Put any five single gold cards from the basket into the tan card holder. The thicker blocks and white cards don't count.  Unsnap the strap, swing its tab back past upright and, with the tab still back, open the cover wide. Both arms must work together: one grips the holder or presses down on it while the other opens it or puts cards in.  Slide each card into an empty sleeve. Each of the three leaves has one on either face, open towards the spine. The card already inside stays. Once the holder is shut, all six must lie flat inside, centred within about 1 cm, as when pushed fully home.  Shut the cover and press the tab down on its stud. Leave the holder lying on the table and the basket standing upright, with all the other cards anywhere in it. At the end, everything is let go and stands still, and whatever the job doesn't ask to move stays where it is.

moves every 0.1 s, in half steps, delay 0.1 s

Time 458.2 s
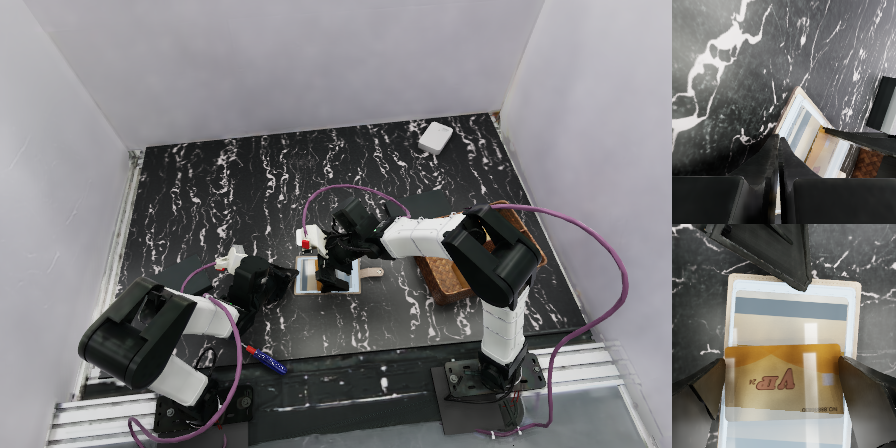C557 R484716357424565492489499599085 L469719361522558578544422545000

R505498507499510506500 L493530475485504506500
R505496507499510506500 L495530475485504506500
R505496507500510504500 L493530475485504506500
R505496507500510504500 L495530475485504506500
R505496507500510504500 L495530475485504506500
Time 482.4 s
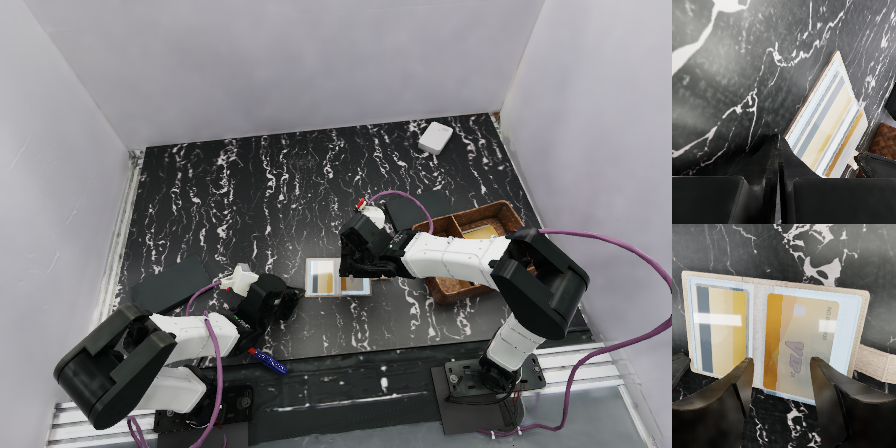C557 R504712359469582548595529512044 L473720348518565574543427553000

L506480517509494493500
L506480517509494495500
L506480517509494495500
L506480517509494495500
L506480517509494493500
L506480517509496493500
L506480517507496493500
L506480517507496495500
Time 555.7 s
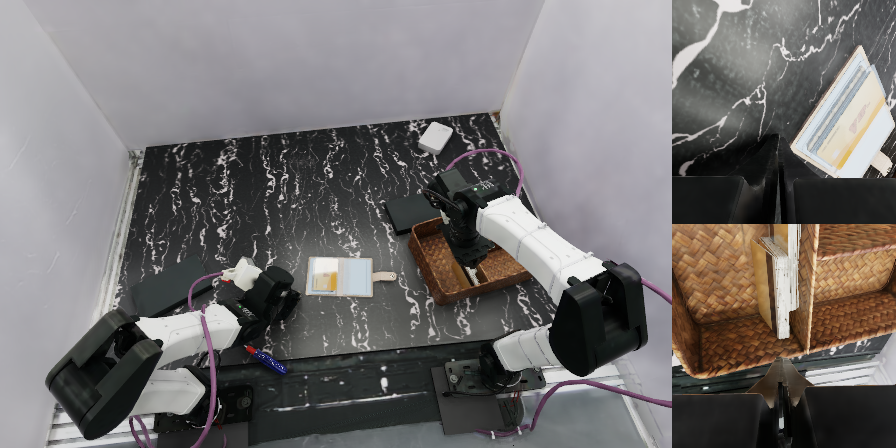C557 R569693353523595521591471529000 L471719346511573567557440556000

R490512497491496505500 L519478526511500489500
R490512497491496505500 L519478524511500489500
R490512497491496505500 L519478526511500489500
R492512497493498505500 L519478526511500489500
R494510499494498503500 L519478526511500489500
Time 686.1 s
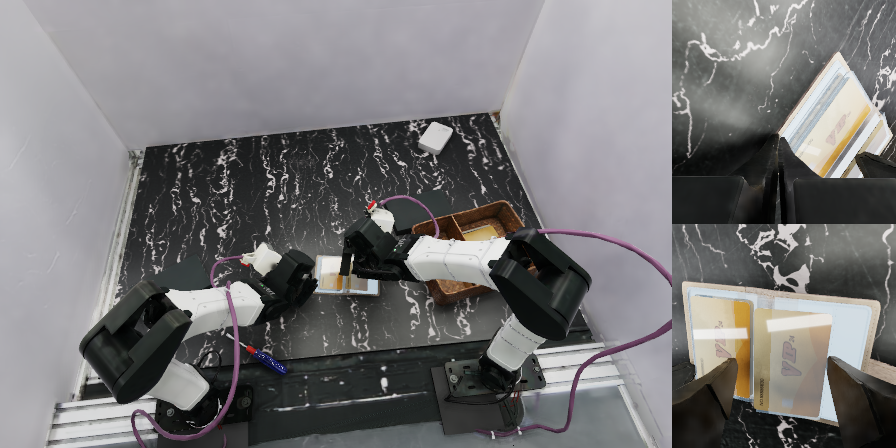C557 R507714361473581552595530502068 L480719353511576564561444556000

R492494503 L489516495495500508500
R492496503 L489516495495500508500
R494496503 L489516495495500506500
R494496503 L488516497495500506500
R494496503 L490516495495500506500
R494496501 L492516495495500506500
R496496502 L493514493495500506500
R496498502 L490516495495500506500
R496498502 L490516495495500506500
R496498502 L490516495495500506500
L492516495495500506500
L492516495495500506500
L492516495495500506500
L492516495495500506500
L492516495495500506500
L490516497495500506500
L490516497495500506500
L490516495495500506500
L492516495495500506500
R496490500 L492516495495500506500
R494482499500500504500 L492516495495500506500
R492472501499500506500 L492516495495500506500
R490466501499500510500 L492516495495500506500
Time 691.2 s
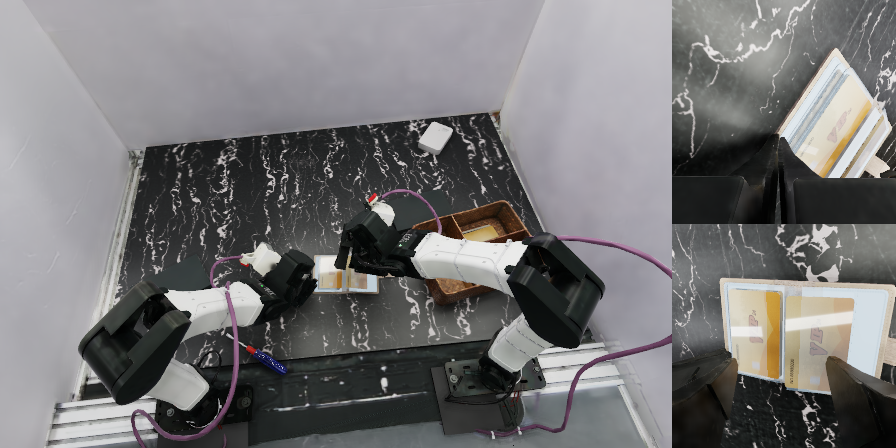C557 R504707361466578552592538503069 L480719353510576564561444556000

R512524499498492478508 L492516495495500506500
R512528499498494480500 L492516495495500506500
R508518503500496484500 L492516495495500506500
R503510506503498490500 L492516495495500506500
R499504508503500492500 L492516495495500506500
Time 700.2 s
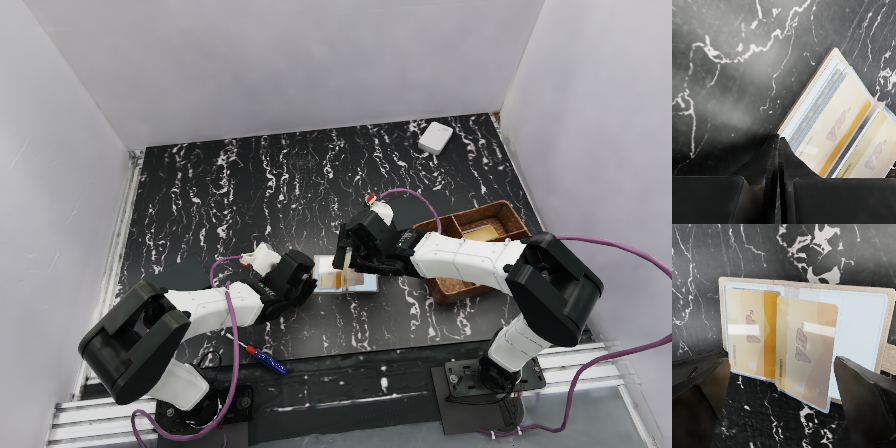C557 R503705361463577552592540505079 L480719353510576564561444556000

R467466504500498518500 L492516495495500506500
R477482506499498510500 L492516495495500506500
R495504506 L492516495495500506500
R517522506500504486500 L492516495495500506500
R525528507500506480500 L492516495495500506500
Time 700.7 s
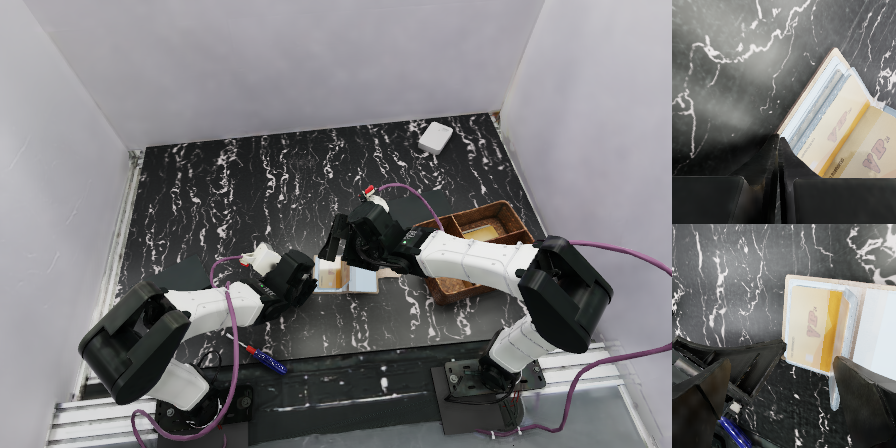C557 R495697360448570550583556508079 L480719353510576564561444556000

R529530509500506478500 L492516495496500504500
R531530509500506478500 L492516495495500506500
R529532507500506478500 L492516495495500506500
R530532505500506478500 L492516495495500506500
R528526503500506482500 L492516495495500506500
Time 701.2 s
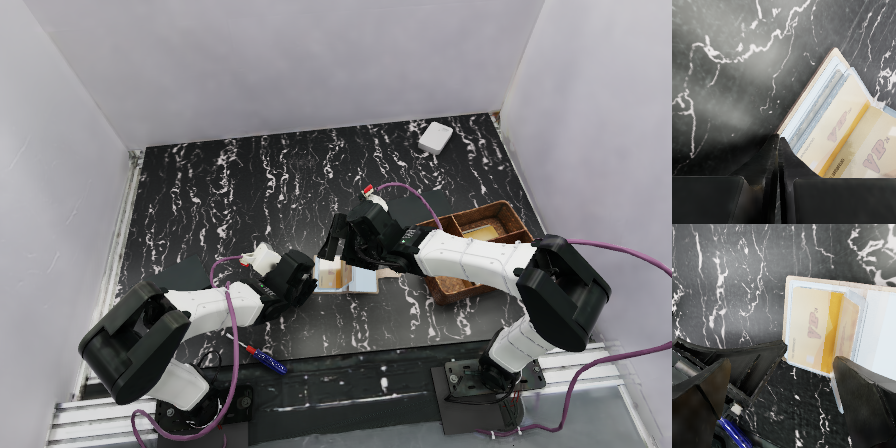C557 R496699361451572550585553507079 L480719353510576564561444556000

R518514502499504488500 L492516495495500506500
R508504501 L492516495495500506500
L492516495495500506500
L492516495495500506500
L492516495495500506500
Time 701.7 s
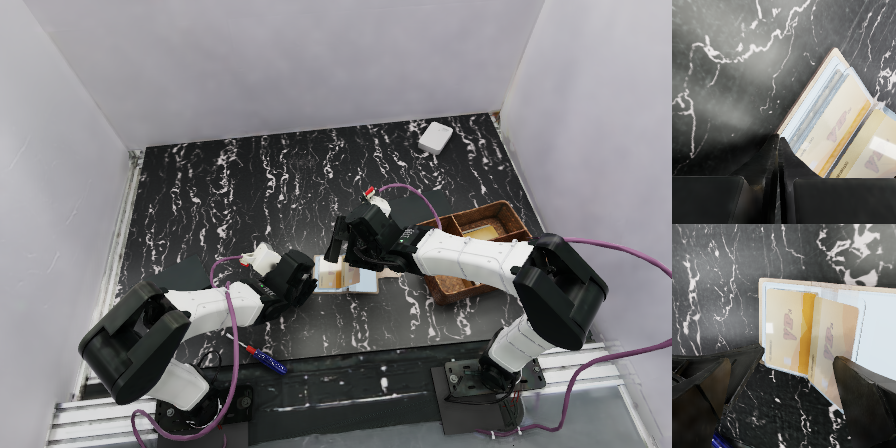C557 R499701361457574551588547506079 L480719353510576564561444556000

L492516495495500506500
L492516495495500506500
L492516495495500506500
L492516495495500506500
L492516495495500506500
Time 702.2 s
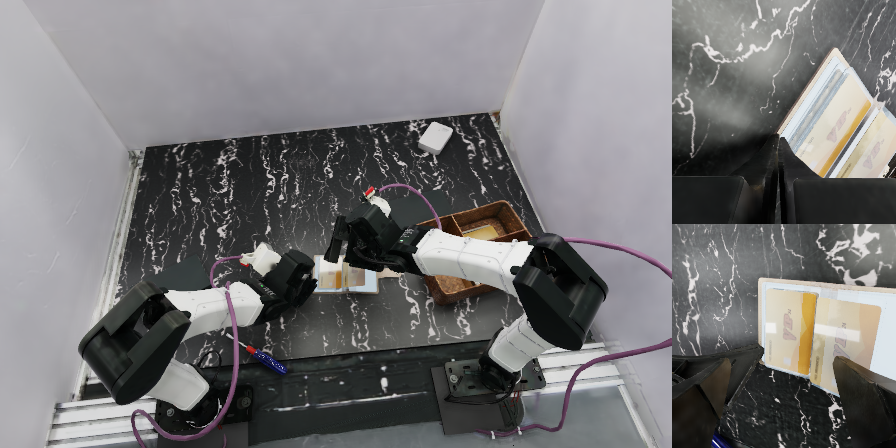C557 R499701361457575551588547506079 L480719353510576564561444556000

L492516495495500506500
L492516495495500506500
L492516495495500506500
L492516495495500506500
L492516495495500506500
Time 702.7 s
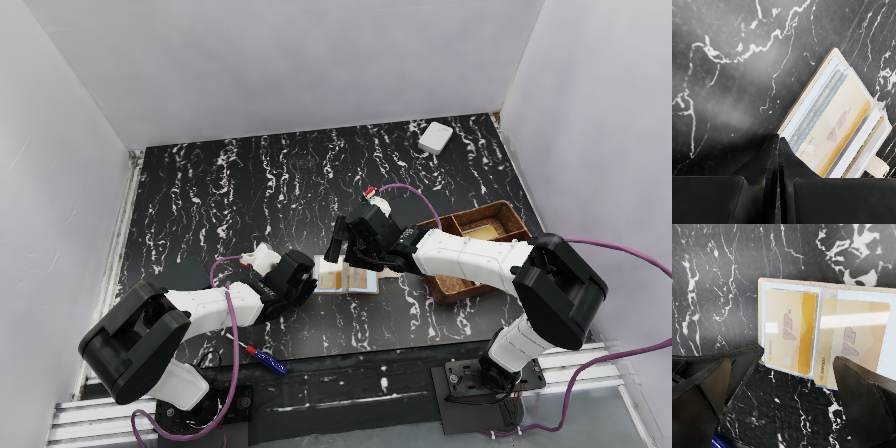C557 R499701361457575551588547506079 L480719353510576564561444556000

R512514499501498492500 L492516495495500506500
R528532497500498480500 L492516495495500506500
R539546496501498470500 L492516495495500506500
R547556495500498464500 L492516495495500506500
R545548495500498466500 L492516495495500506500
R539544496501500470500 L492516495495500506500
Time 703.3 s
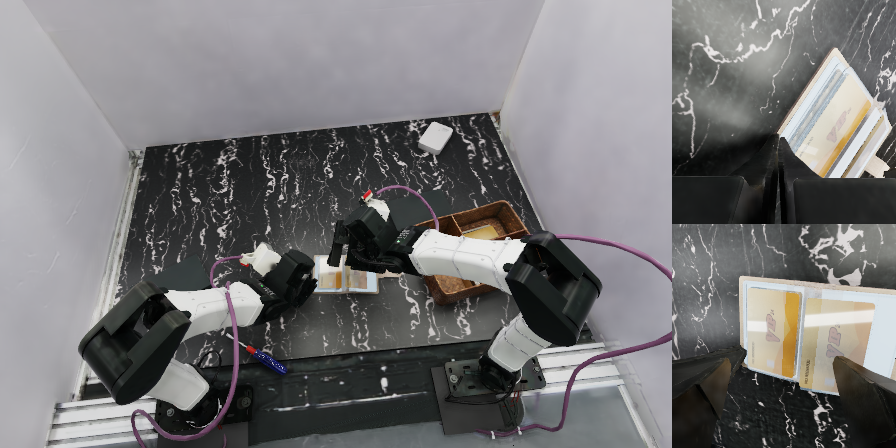C557 R502707361464579550592538507079 L480719353510576564561444556000

R532536500503500474500 L492516495495500506500
R528534499502500478500 L492516495495500506500
R526528501502500480500 L492516495495500506500
R524524501502502484500 L492516495495500506500
R520524500501502488500 L492516495495500506500
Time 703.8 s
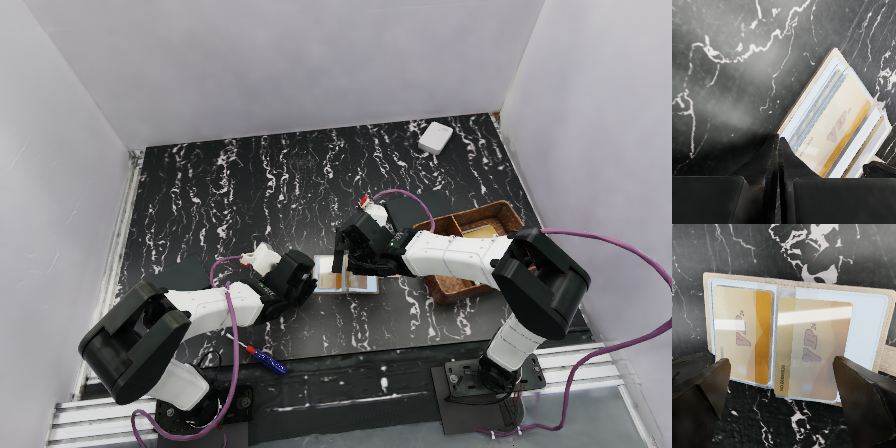C557 R504711361469581550595531508079 L480719353510576564561444556000

R518522500501502490500 L492516495495500506500
R518526500501502490500 L492516495495500506500
R518528500501502492500 L492516495495500506500
R516524500503500492500 L492516495495500506500
R516520500503500492500 L492516495495500506500
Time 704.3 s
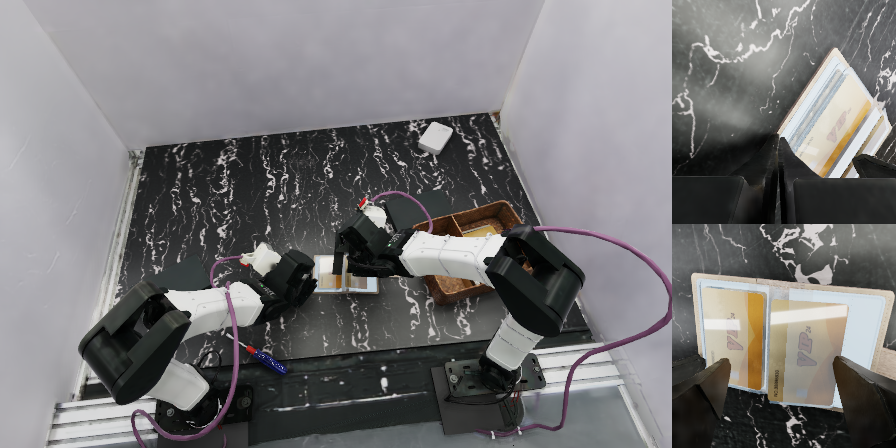C557 R504713361471582549595529508079 L480719353510576564561444556000

R518518498503500492500 L492516495495500506500
R521518496501502492500 L492516495495500506500
R523520496501502492500 L492516495495500506500
R523520496501502492500 L492516495495500506500
R521518496501502492500 L492516495495500506500
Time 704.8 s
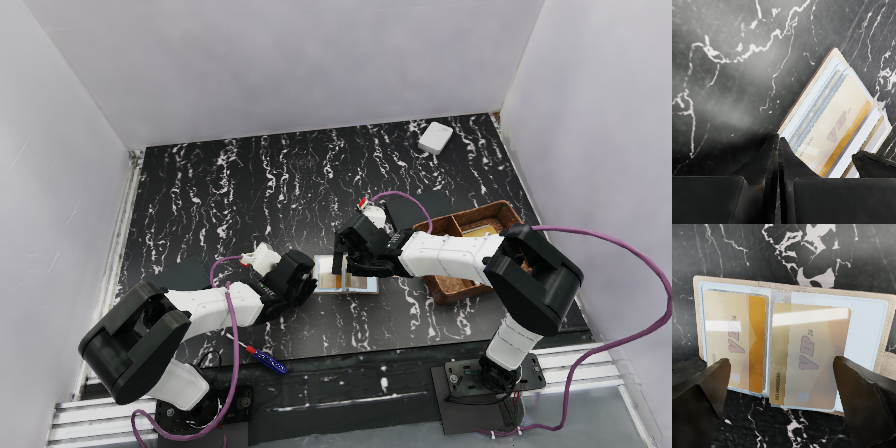C557 R504713361471581550595529508078 L480719353510576564561444556000

R519516494499500494500 L492516495495500506500
R517514494497500494500 L492516495495500506500
R513512491497500494500 L492516495495500506500
R513512491497500494500 L492516495495500506500
R513512491494500495500 L492516495495500506500
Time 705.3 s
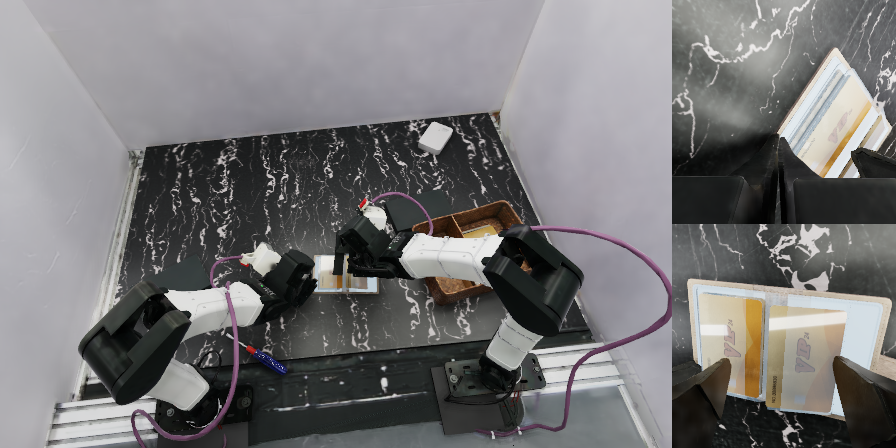C557 R505714362472581552596528508078 L480719353510576564561444556000

R511510491494500495500 L492516495495500506500
R509510491494500495500 L492516495495500506500
R509510491494500495500 L492516495495500506500
R509510491494500495500 L492516495495500506500
R509510491494500495500 L492516495495500506500
R509510491494500495500 L492516495495500506500
R509508491494500495500 L492516495495500506500
R509508493 L492516495495500506500
R507506493 L492516495495500506500
R505506492 L492516495495500506500
R505506492 L492516495495500506500
R503506492 L492516495495500506500
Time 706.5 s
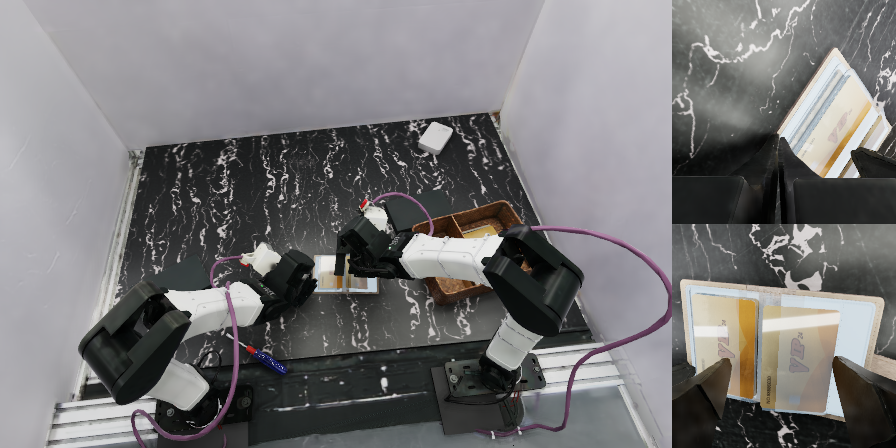C557 R507716360476583550597524507078 L480719353510576564561444556000

R492496501 L492516495495500506500
R490494503 L492516495495500506500
R490494503 L492516495495500506500
R490494503 L492516495495500506500
R490494503 L492516495495500506500
R485492504 L492516495495500506500
R481492504 L492516495495500506500
R475490505 L492516495495500506500
R471490505 L492516495495500506500
R467488504501500508500 L492516495495500506500
R461484504501500512500 L492516495495500506500
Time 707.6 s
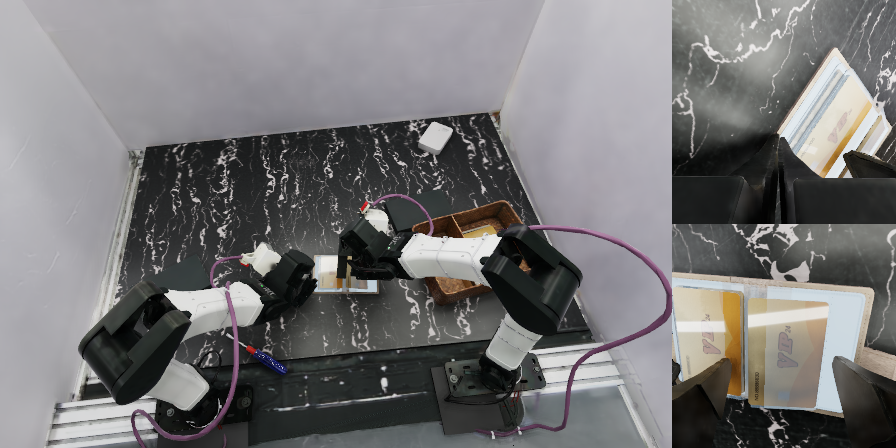C557 R507716360477584550597522507077 L480719353510576564561444556000

R457480505502500518500 L492516495495500506500
R453476505502500520500 L492516495495500506500
R451468507503500527500 L492516495495500506500
R449462506502500532500 L492516495495500506500
R449464506503500530500 L492516495495500506500
R449464506503500530500 L492516495495500506500
R449464506503498530500 L492516495495500506500
R451464507503498528500 L492516495495500506500
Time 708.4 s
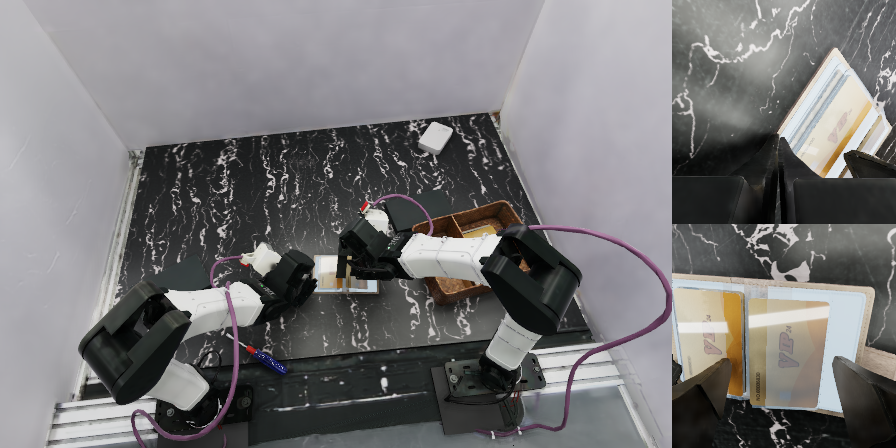C557 R507716360477583550597523506078 L480719353510576564561444556000

R451464507503498528500 L492516495495500506500
R451464507503498528500 L492516495495500506500
R453466507503498527500 L492516495495500506500
R463468510506498521500 L492516495495500506500
R466470512506498519500 L492516495495500506500
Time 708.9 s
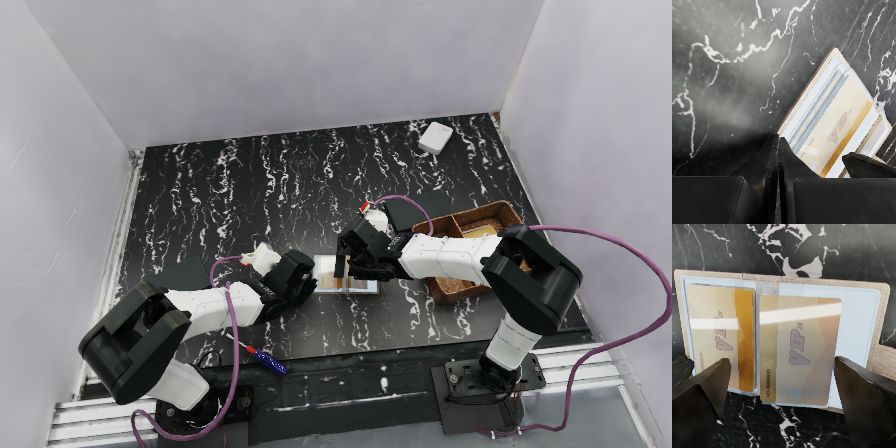C557 R505716360473583549596528505078 L480719353510576564561444556000

R467470510506498517500 L492516495495500506500
R467472510506498517500 L492516495495500506500
R469472511508498515500 L492516495495500506500
R471474511508496515500 L492516495495500506500
R473476511507496513500 L492516495496500504500
